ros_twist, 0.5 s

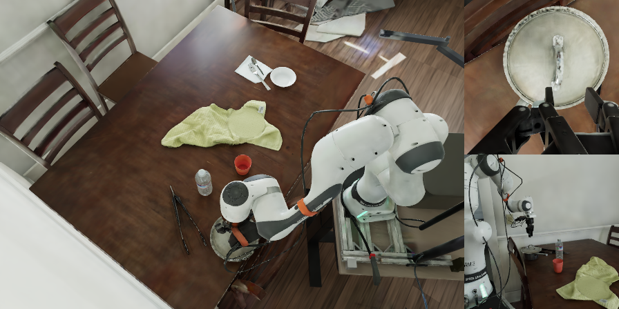R 517 187 224, 0 0 -100, 86 50 0, 40. Camera 502 484 1363, 3 -46 -89, -100 -7 0

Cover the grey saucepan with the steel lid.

finished: true
